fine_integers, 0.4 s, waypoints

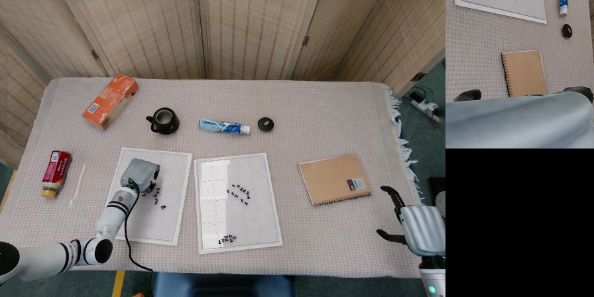R 332 -424 196, 49 42 -77, 85 -5 52, 103, tips -17 69 145, -20 159 147, -29 79 93, -42 84 75, -56 85 63. L 475 219 41, -1 -30 -96, 97 -23 6, 16, tips 6 98 114, 25 117 142, 24 81 82, 39 86 72, 57 83 68. Camera 208 -20 875, 42 1 -91, -2 -100 -2
33212,-42444,19610,19588,21158,10409,10300,-1748,6877,14454,-1958,15927,14661,-2901,7920,9313,-4186,8413,7526,-5642,8530,6315,47506,21887,4136,22813,17896,-2847,1647,564,9838,11383,2487,11727,14213,2350,8061,8207,3913,8592,7235,5726,8302,6784

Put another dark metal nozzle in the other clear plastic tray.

33212,-42444,19610,19588,21158,10409,10300,-1739,6881,14454,-1957,15930,14660,-2894,7920,9299,-4186,8413,7526,-5642,8530,6315,47608,22475,884,22111,18533,-2892,2355,552,9856,11339,2485,11668,14191,2350,8061,8207,3910,8593,7229,5722,8302,6775
